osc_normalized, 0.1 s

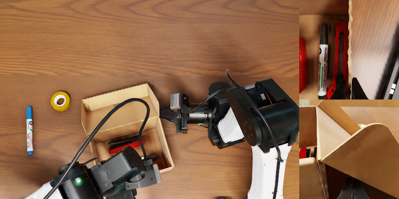R 280 -3 55, 4 99 -15, 100 -3 4, 0. L 100 57 93, 14 -38 -91, -97 -24 -5, 5. Camera 24 36 908, 33 -3 -94, 0 -100 3

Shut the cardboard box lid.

[0.094, 0.024, 0.050, 0.015, -0.003, -0.005, 1.00, 0.000, 0.000, 0.000, -0.004, 0.004, 0.003, 0.99]
